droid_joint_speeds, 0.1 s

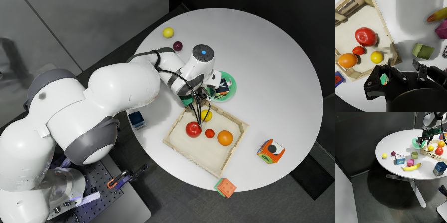R joints -5 40 4 -99 -5 139 11, 668 -23 100, 0 -1 -100, 15 99 0, 78. Camera 340 -255 1063, 18 24 -95, 78 -63 -1

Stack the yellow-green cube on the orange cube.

[0.18, 0.01, -0.01, 0.04, 0.02, -0.02, 0.35, 0.12]
